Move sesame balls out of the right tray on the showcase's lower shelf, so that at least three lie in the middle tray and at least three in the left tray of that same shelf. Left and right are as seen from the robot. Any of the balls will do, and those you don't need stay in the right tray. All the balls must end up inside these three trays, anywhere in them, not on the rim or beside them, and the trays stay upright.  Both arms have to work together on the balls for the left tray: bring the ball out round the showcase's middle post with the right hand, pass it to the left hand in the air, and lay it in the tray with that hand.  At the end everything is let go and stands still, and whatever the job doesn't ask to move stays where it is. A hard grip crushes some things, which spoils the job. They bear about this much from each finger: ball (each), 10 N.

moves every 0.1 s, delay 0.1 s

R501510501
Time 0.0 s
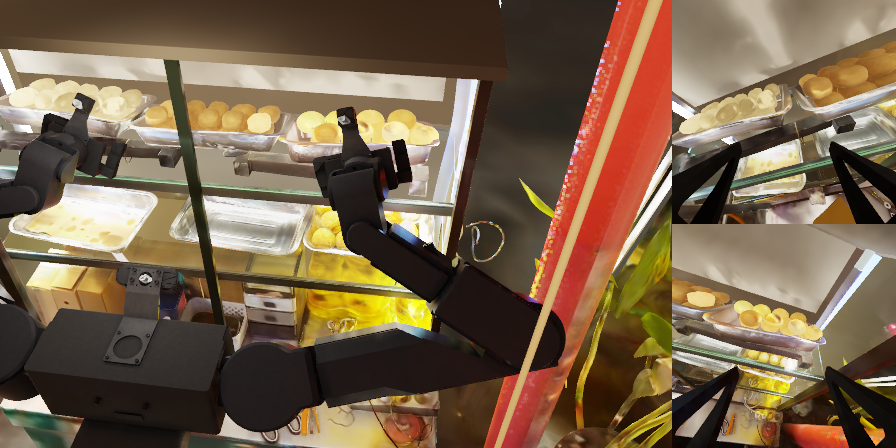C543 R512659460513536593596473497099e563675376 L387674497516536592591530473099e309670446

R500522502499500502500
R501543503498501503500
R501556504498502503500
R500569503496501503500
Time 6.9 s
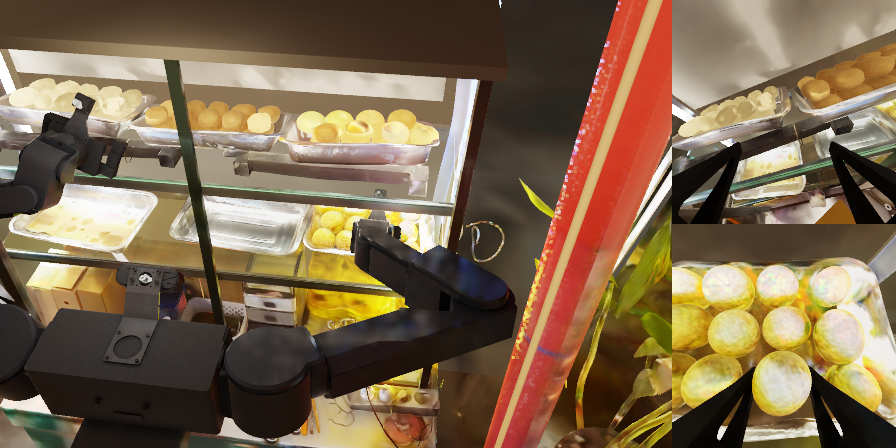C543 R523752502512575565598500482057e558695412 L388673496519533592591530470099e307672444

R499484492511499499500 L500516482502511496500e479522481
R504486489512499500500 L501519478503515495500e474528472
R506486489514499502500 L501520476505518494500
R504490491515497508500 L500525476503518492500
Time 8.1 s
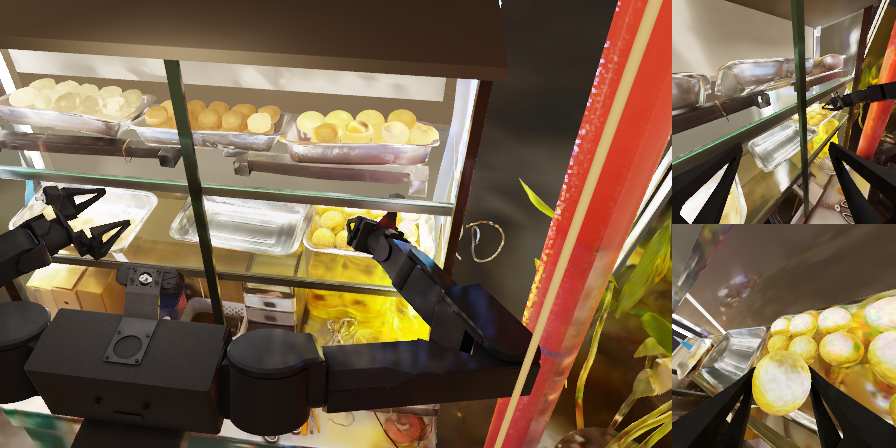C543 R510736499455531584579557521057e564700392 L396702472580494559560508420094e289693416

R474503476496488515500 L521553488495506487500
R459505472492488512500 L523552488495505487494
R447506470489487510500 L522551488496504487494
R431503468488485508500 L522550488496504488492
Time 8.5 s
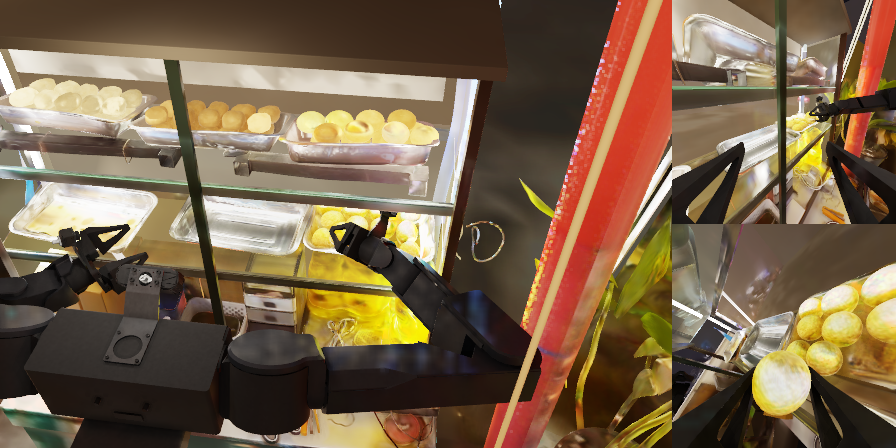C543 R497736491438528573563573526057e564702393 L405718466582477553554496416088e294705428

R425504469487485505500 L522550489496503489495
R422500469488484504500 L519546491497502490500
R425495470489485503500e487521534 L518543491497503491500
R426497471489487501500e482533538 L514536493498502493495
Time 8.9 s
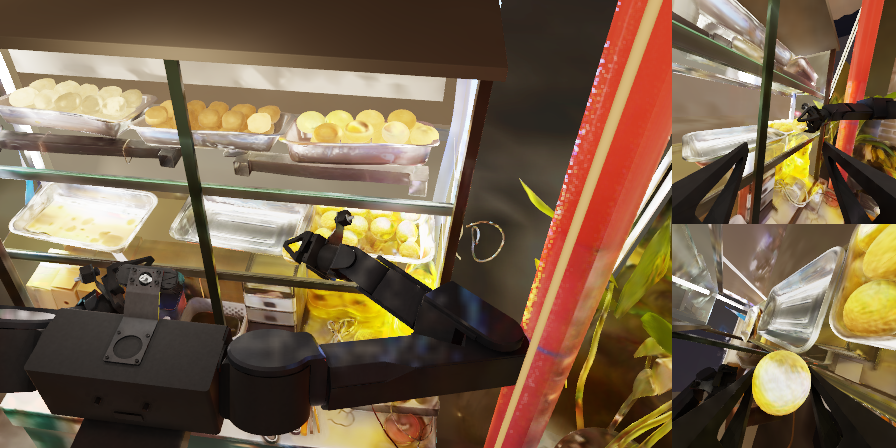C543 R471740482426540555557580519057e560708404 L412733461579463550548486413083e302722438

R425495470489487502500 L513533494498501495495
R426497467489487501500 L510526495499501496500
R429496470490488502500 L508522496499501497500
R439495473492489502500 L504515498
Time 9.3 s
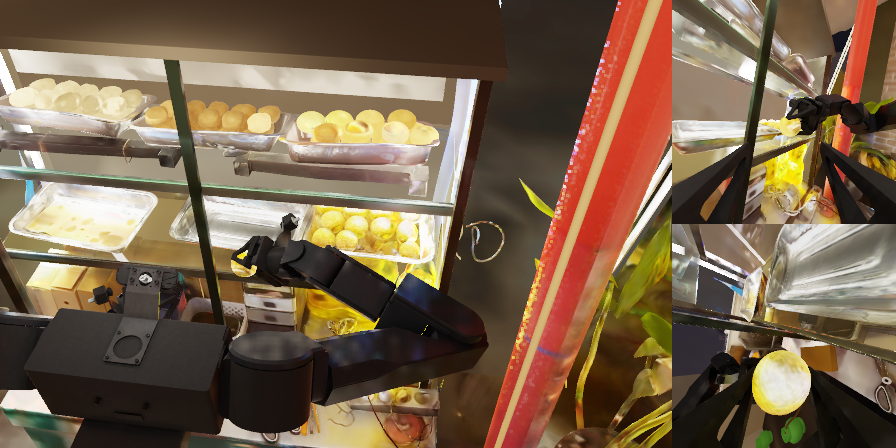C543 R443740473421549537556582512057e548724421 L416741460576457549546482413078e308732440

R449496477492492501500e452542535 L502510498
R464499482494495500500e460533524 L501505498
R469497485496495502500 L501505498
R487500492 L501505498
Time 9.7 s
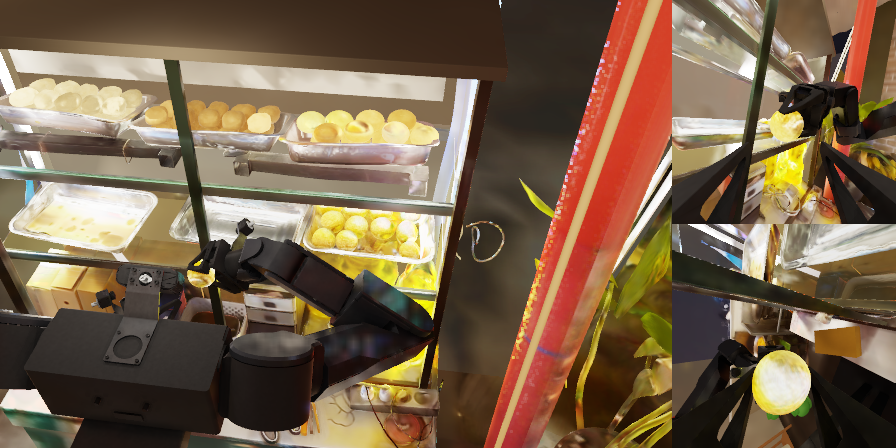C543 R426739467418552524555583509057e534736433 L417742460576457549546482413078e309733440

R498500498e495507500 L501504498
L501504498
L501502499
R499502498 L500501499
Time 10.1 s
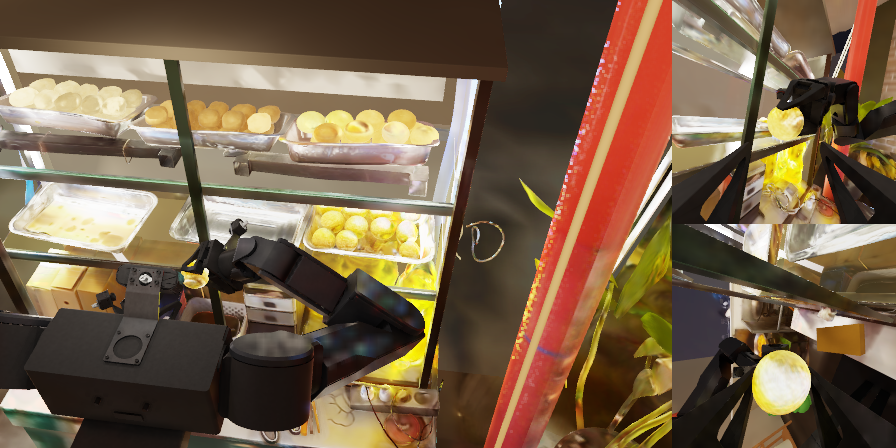C543 R426739467418552523555583509057e531738435 L417743459577458549545482413078e309734440

R500502498
R500501498
hold
hold
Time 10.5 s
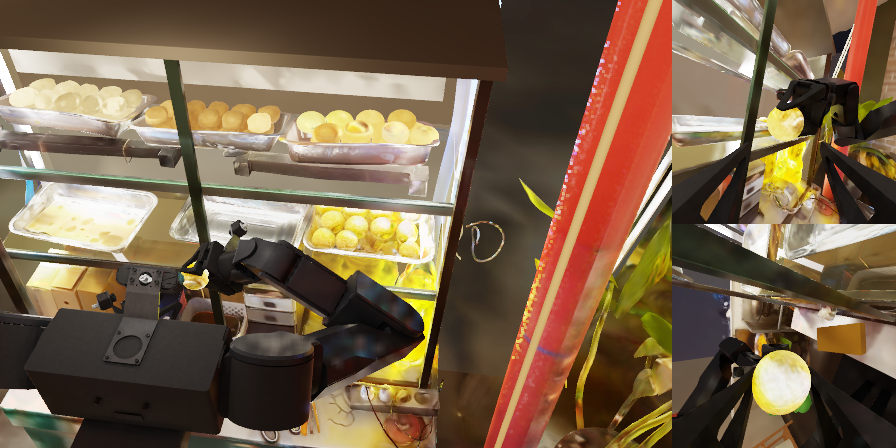C543 R426739466418552523555583508057e531739435 L417743459577458549545482413078e309734440

hold
hold
L507496505
L514491509
L519484512501501498492
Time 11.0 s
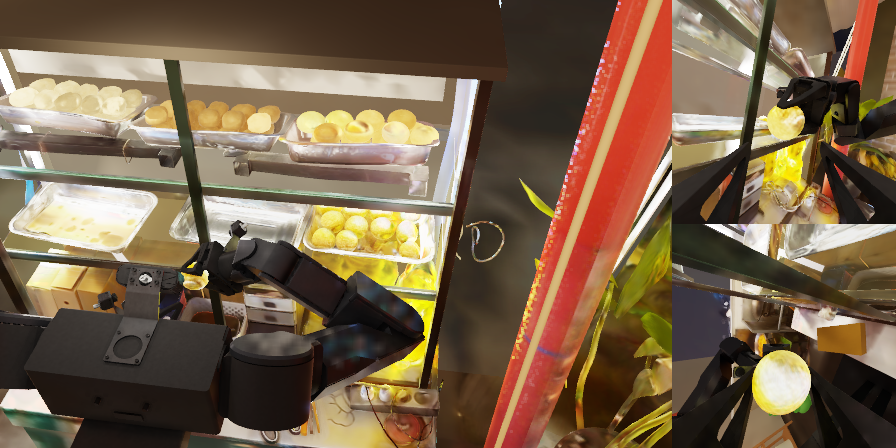C543 R426739466418552523555583509057e531739434 L420744459578460549545480413076e311735442

L519478515502500498492
L516477516503499498500
L514480513502500497500
L511485511
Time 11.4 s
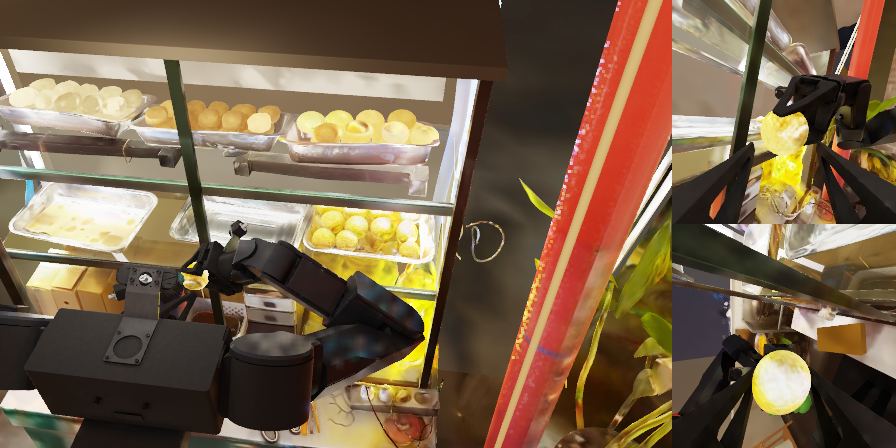C543 R426739466418552523555583509057e531739434 L426741463577460549545479413070e315737445

L508485511503499499500
L506486509
L505487508
L505487507
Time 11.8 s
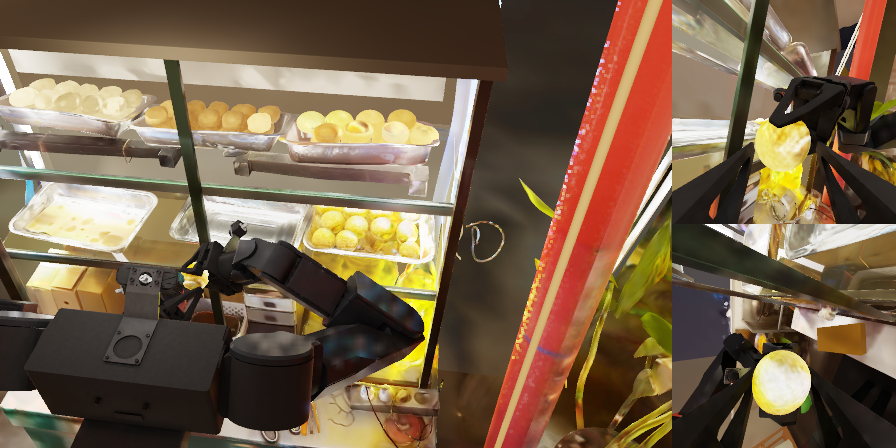C543 R426739466418552523555583509057e531739434 L428739464577460549545480413070e317738447

L504488507
L502489507502500498493
L501490506502500498493
L501491506
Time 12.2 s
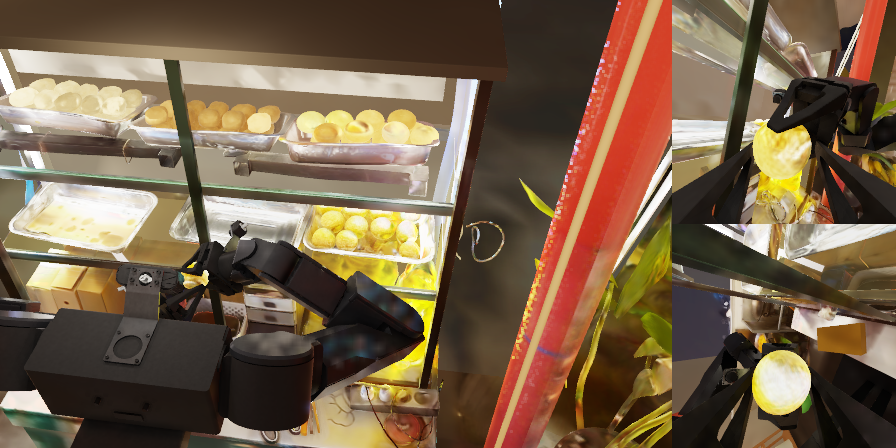C543 R426739466418552523555583508057e531739434 L429739465577460550545480413063e318738448

L501490505
L501490505
L501492504
L500497502501500500492
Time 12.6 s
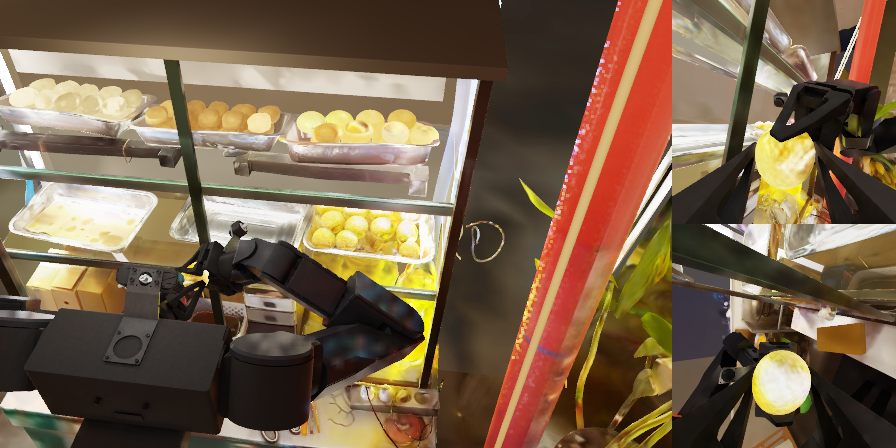C543 R426739466418552523555583509057e531739434 L429736466577458549545481413063e318738448

L500499501500500500492
hold
hold
hold
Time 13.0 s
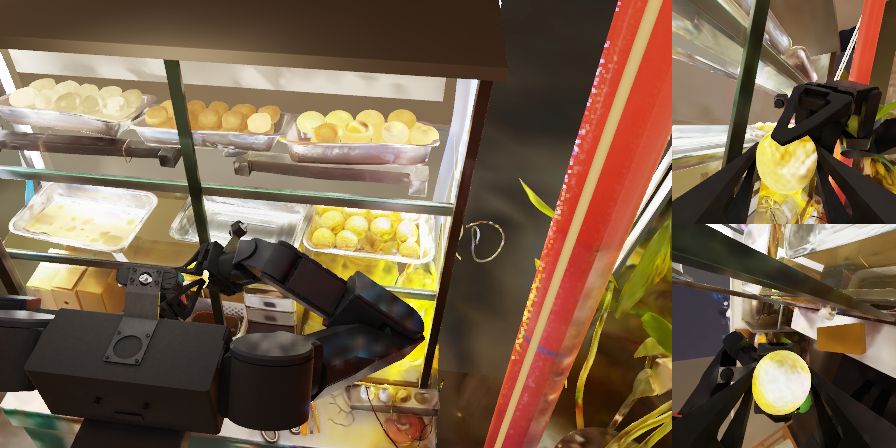C543 R426739466418552523555583509057e531739434 L429736467577458549545481413056e318737449

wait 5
R500500500500500500523
R500500500500500500523
R509495498500500500514 L492505495
R518490495e505509489 L483510489500499501500
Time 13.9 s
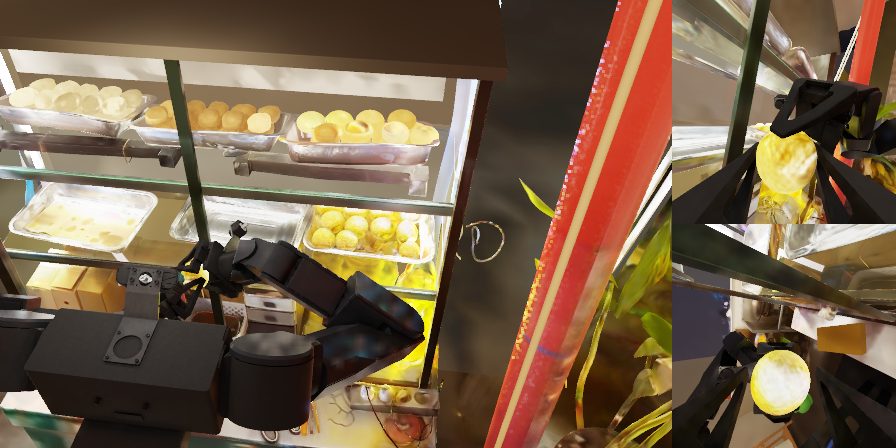C543 R426739466418552523555583509078e531740433 L429735466576457548544481412056e317736448

R528485496506504501500e510515479 L476514491499496505500
R530485496510509504500 L473516492498495507500
R543492497516512501500 L470507502499495507500
R554496504522515499500 L467501514499493508500
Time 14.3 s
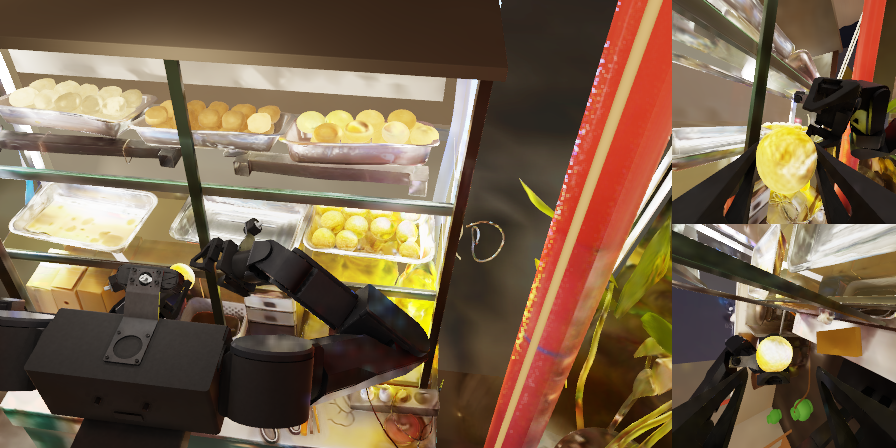C543 R437733465418544537552584516078e537743422 L419738467576461552551486415056e310730443

R564505509523516494500e545495430 L461492532500491509500
R564509512523516492500e539490430 L459480544502491509500
R561511514521516490500 L457476553504491510500
R565514518519518486500 L457483557502490510500
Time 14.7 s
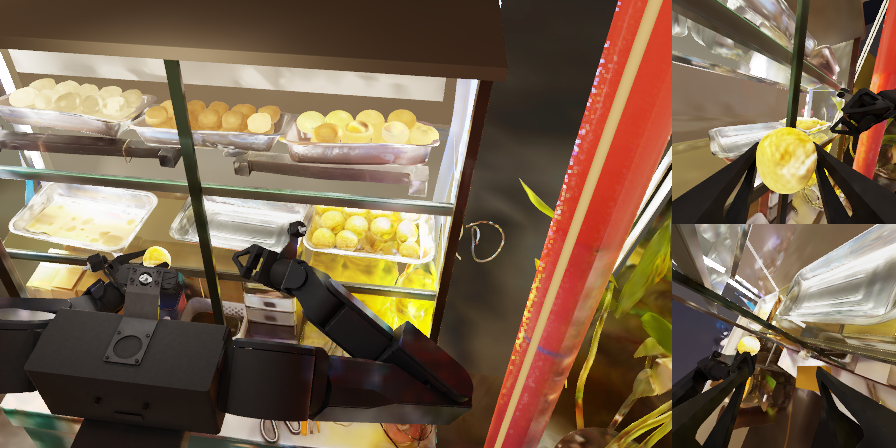C543 R461733470434531568565569531078e551740399 L405732481575471560560491420056e301717438

R564513520518517484500 L458492561500492509500
R565515522516518483500 L460497562498495507500
R565515523514519481500 L461507563496496507500
R564515523512520480500 L463514562493498506500
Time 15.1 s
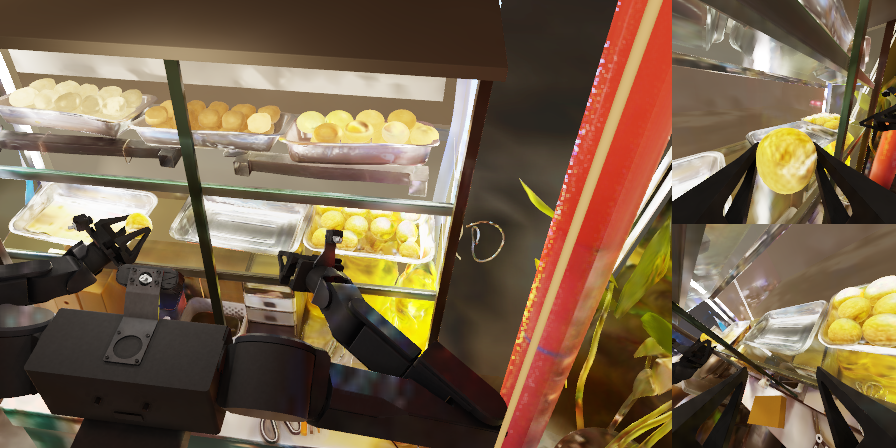C543 R485736479460521589586542529078e559731385 L393730503576480562563494422056e297707436

R562515523509520479500 L466520559489499509500
R562517523505520477500 L468521559487499512500
R558517525497518480500 L471521553487500516500
R554514528492517483500 L470526548487500521500
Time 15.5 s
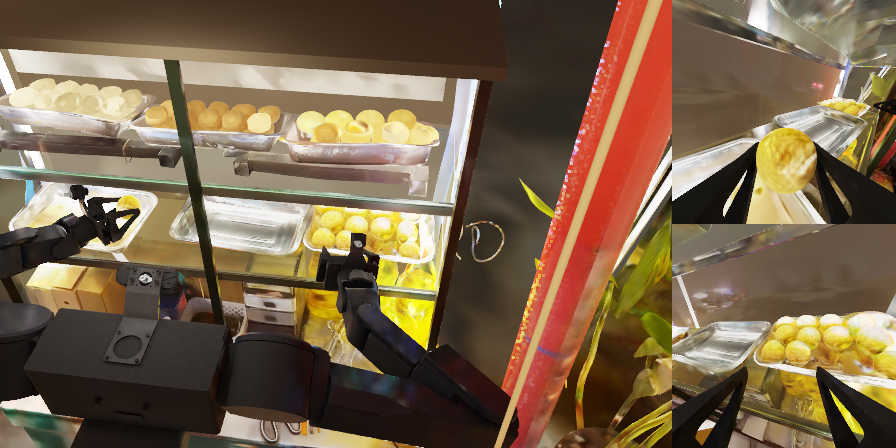C543 R508743487490523597599513507078e560727384 L383737522579505561561490421056e299704439

R543504528488515488500 L473530537489499522500
R531504525482512494500 L478532527492499521500
R517496523483508498500 L488530513494502517500
R512493522483507500500 L493526507496502512500
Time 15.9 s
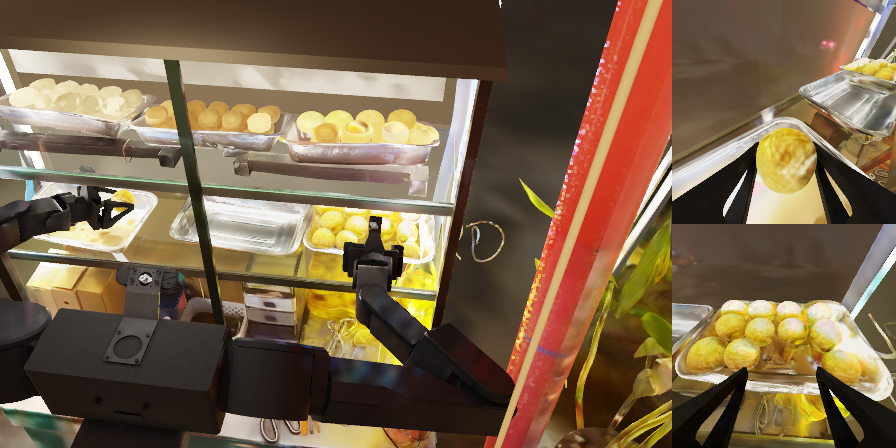C543 R521747495510547588599501488078e560723393 L376747533575533557561497421056e303702444

R509493518487506501500 L495521503496500509500
R506493517490505501500 L497518501496500507500
R504497516494503501500e496491520 L499514500497500504500
R504494520499502500500 L499512501498500503500
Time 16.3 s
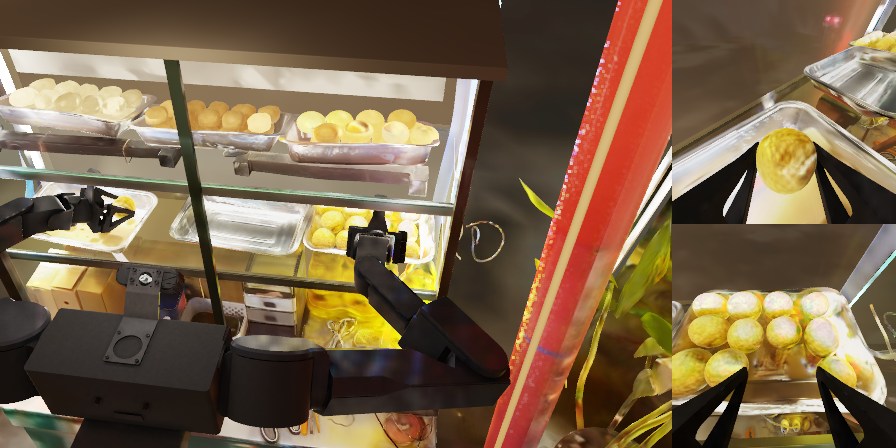C543 R524746500515561578598499482078e559720401 L375752533573542555561499420056e304702446

R504496512 L498510500499500503500
R502497507 L497509500
R500497503 L498507500
R500496503 L498507499
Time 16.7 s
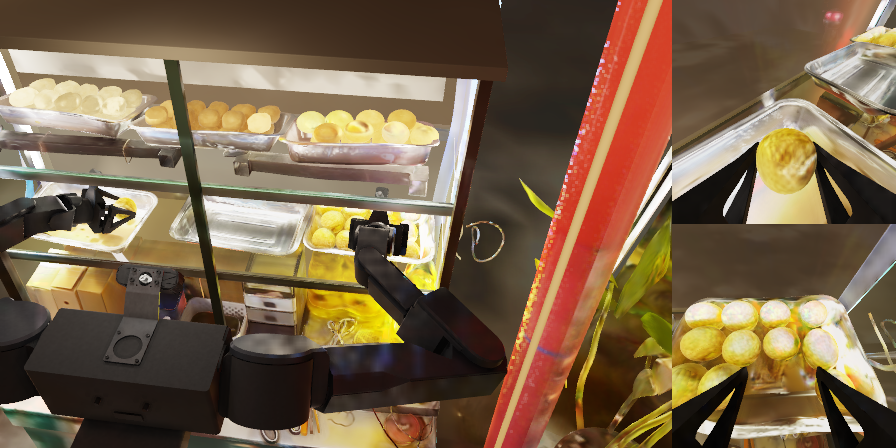C543 R525746503516561577598499480078e558719404 L375753534572543555560500420056e304702447

R500496503 L498507499
R500496503 L498507499
R499497502 L499506500
L499506500
L499505500
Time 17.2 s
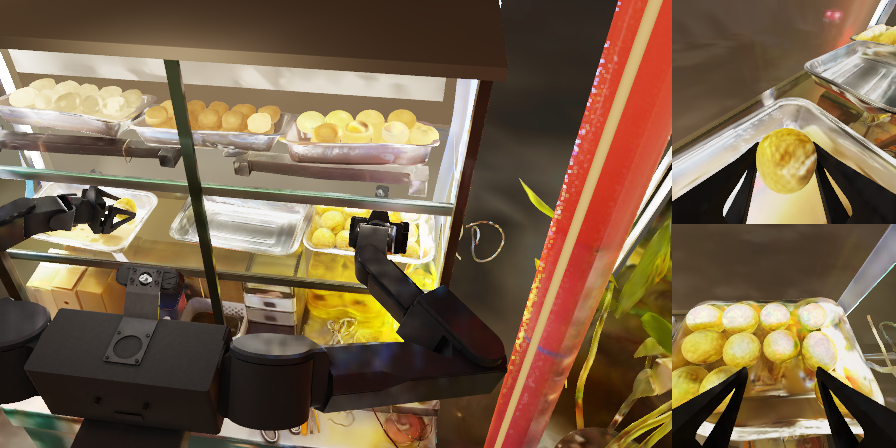C543 R525745503516561578598499480078e558719405 L375753534572543554560500420056e305702447

L498505499
L498505499
L498505499
L498504499
R500507505499499500482 L498502500499499500518
R501514509497498501482 L498501500499499500518
